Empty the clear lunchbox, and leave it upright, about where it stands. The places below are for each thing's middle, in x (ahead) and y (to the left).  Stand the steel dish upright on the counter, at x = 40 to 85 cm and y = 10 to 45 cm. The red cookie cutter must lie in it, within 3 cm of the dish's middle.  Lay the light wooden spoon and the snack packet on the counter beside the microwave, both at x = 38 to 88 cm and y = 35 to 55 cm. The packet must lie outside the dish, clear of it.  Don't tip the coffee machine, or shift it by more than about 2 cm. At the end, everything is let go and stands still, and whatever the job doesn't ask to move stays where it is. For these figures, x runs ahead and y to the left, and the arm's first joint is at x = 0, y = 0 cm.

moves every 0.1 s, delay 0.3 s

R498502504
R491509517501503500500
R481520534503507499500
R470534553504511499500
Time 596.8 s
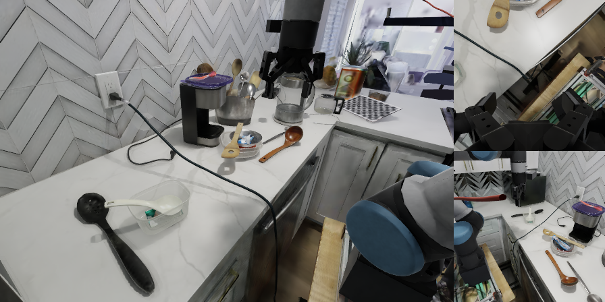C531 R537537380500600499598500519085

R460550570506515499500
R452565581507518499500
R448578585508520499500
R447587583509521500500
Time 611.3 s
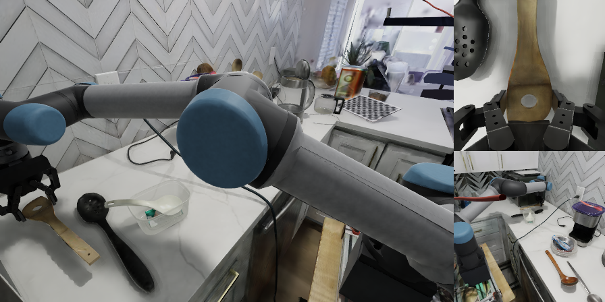C531 R382605350500600500446500416057

R501518500
R501515500
R501513500
R501510500
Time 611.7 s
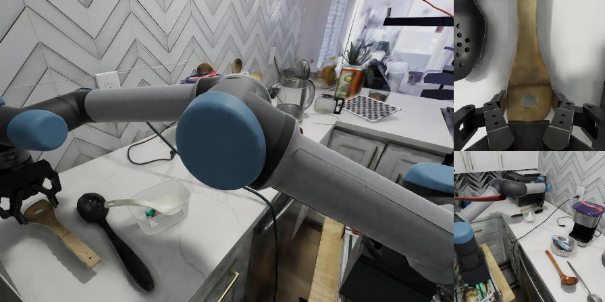C531 R382609350500600501446500416057

R502508500
R502506500499500500518
R502505500499500500518
R501503500499500500518
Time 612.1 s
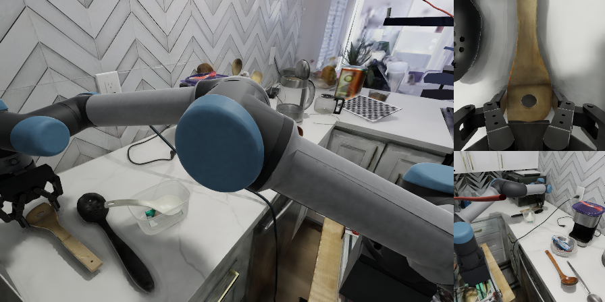C531 R382611350500600501446500416057

R501501500500500500518
R501500501500500500518
R501499501500500500505
R500498501
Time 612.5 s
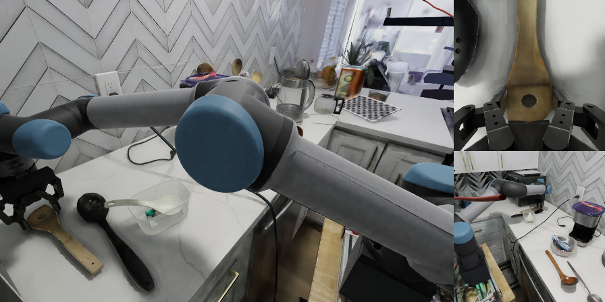C531 R382613349500600500446500416063

R500497502
R499497502
R499497501
R499497501
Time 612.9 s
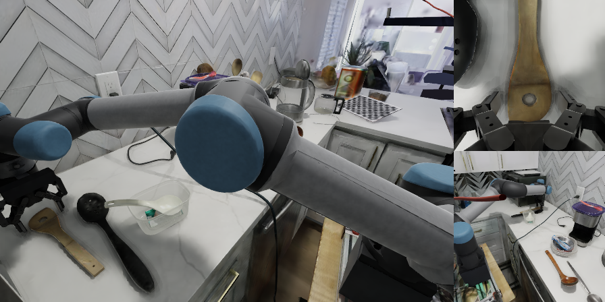C531 R382613349500600500446500416075

R499498500
R499498500
R499493500
R500487500
R500482500
R500479500
R500478500
R500477500
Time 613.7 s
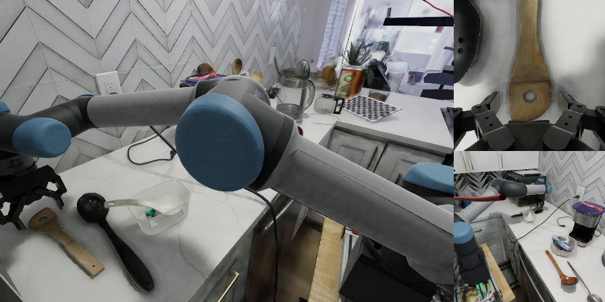C531 R382612350500600500446500416075

R500482500
R500488500
R500493500
R500497500
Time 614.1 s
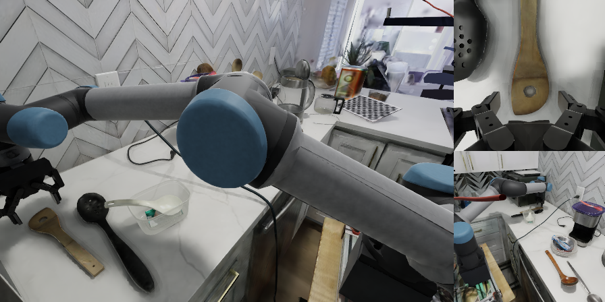C531 R382606350500600500446500416075

hold
hold
hold
hold
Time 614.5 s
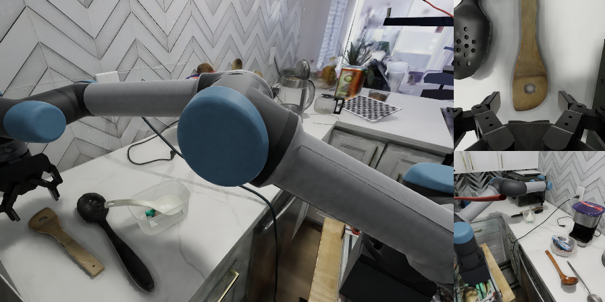C531 R382604350500600500446500416075

R501499502
R505494510500498500500
R512487521500495500500
R521478535500491500500
R531470549500488500500
R543462561500484500500
R555456570500481499500
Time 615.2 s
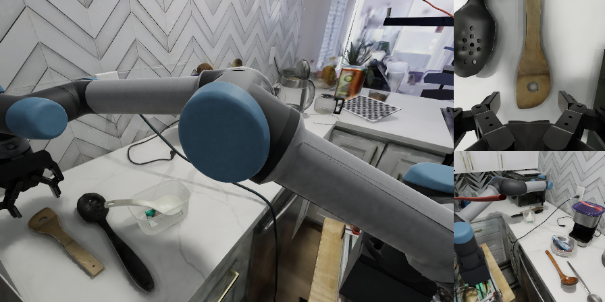C531 R383602352500600500447500415075

R569452575500478499500
R582449578500476499500
R595449577500474500500
R577462558500480500500
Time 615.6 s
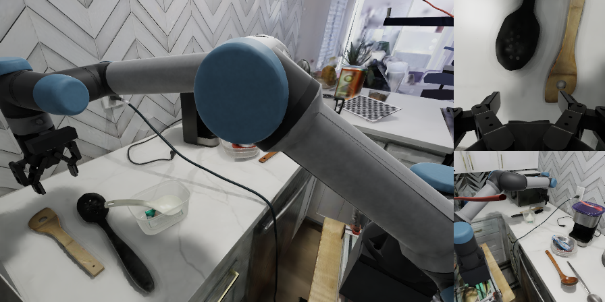C531 R393593365500600500458500409075

R585464553500479500500
R593467548500478500500
R607468546500475500500
R618470542500473500500
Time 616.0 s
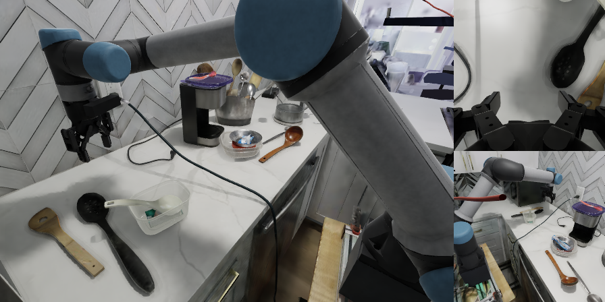C531 R412581383500600500477500403075

R594479530500479500500
R596483523500479500500
R596488516500479499500
R601491511500479499500
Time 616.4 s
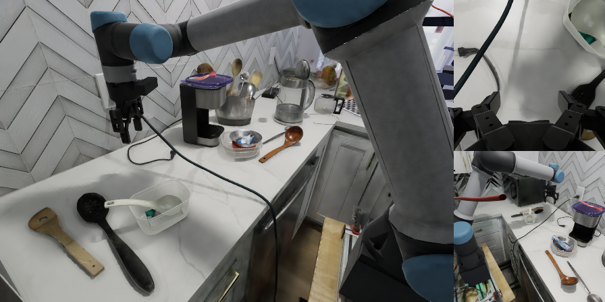C531 R436572394500600500496500400075

R601494506500479499500
R595498501500480500500
R583501497500483500500
R568503495500486500500
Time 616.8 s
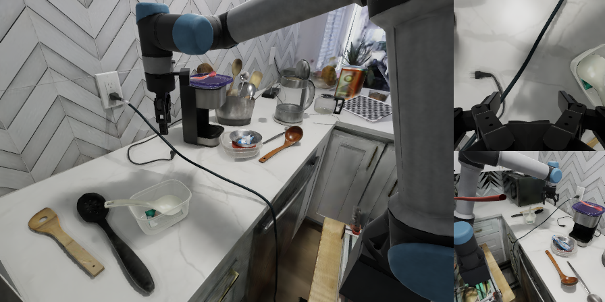C531 R459568399500600500514500401075

R549504495500490500500
R532504496499493500500
R518504497499496499500
R510504498
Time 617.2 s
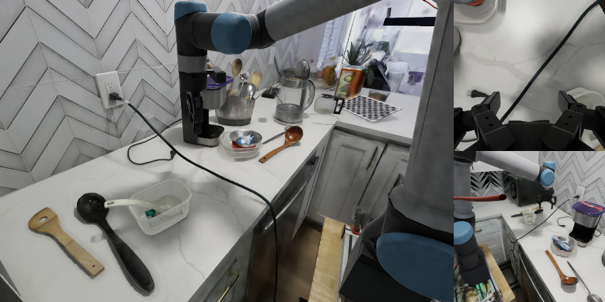C531 R478567399500600501527501404075

R505503498
R503503498
R502503498
R502503499
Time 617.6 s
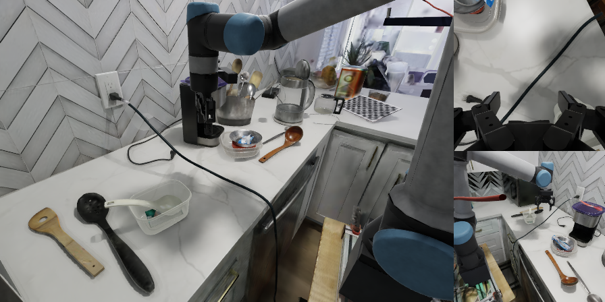C531 R485567398500600500532500405075

R501503499
hold
hold
hold
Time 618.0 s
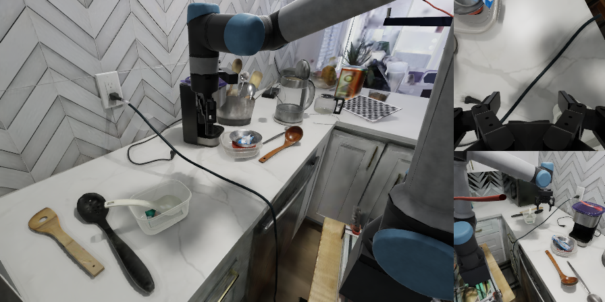C531 R486568398500600500533500406075

hold
R500500502500499501500
R502502505500497501500
R506504510500494500500
R511506516500490500500
R516509523500486500500
R522511529500483500500
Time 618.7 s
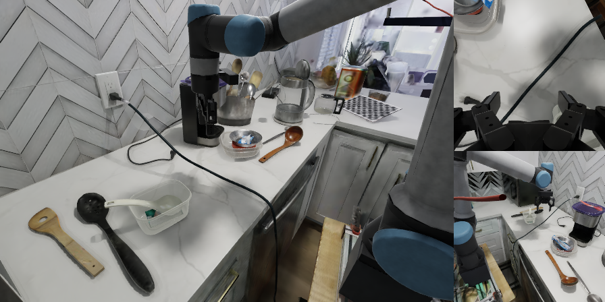C531 R486568398500600500534500406075

R527514535500479500500
R532516539500476500500
R536518542500473500500
R540519544500471500500
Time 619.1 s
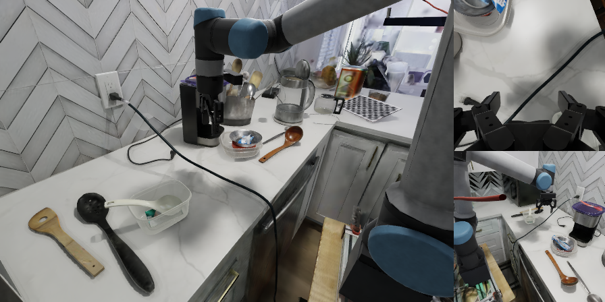C531 R490570403500600500543500410075

R543520545500470500500
R546520545500469500500
R548520544500468500500
R549520542500468500500
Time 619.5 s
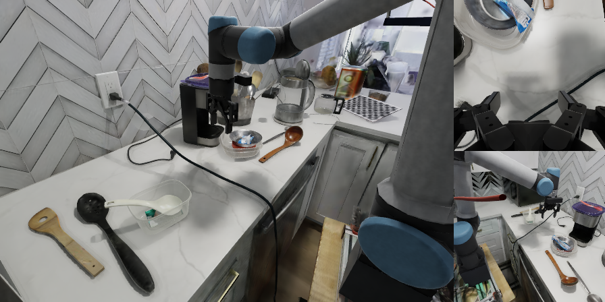C531 R497573411500600500559500419075

R549520539500469500500
R548519536500470500500
R546518533500472500500
R543517529500474500500
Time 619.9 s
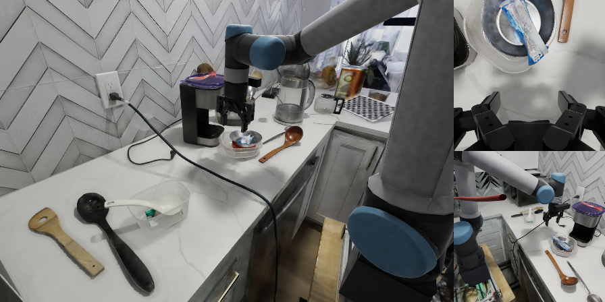C531 R510578423500600500580500440075

R539515525500477500500
R534513520500480500500
R527510516500484500500
R520508511500489500500
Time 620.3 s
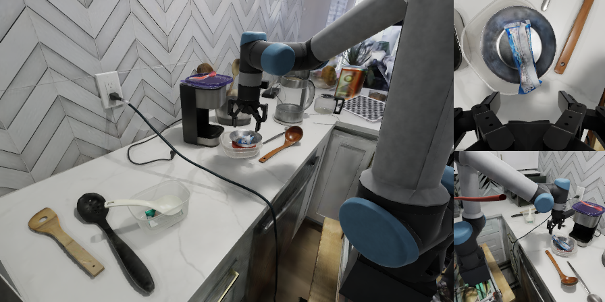C531 R521583431500600500592500461075

R513505507500493500500
R508503504500496500500
R504502503
R502501502
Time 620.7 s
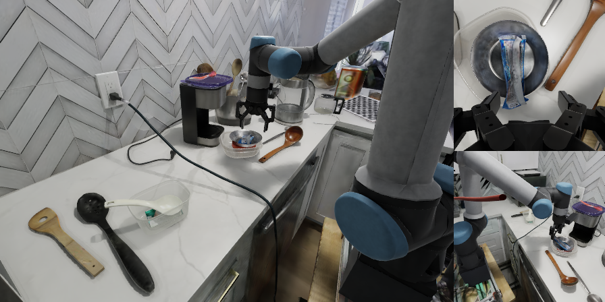C531 R528585435500600500597500474075

hold
hold
hold
hold
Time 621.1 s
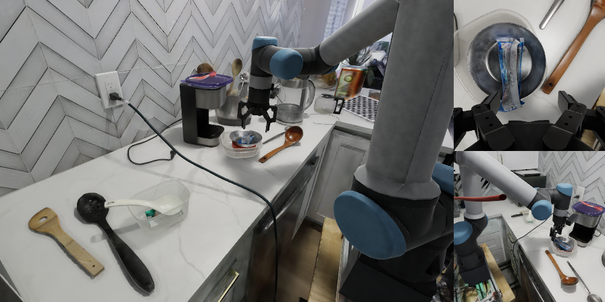C531 R529585436500600500597500477075

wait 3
R496502504500500500477
R493504508500500500477
R490506511500500500477
R487507513
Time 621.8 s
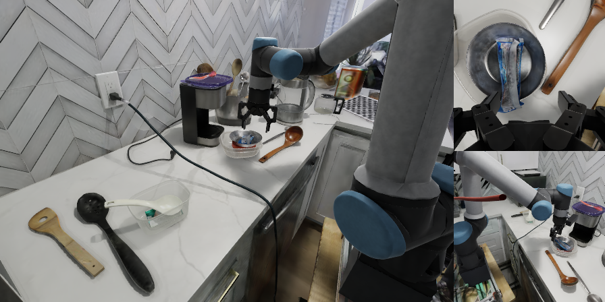C531 R529586436500600500597500477075

R486508514500500500486
R485508515
R486510514
R486512513
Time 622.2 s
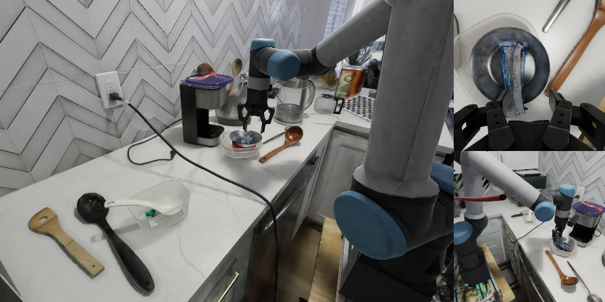C531 R528587438500600500597500477052

R488515511
R490517509
R492519506
R494520504
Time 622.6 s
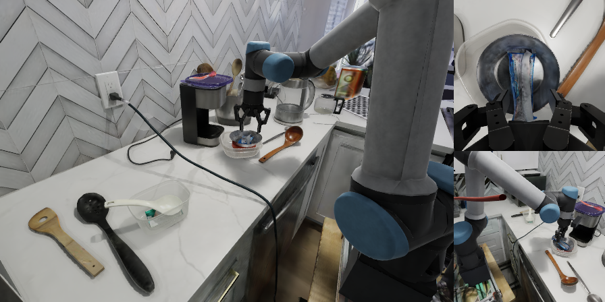C531 R525590442500600500597500477052

R496520502
R497520500
R498518499
R498515498
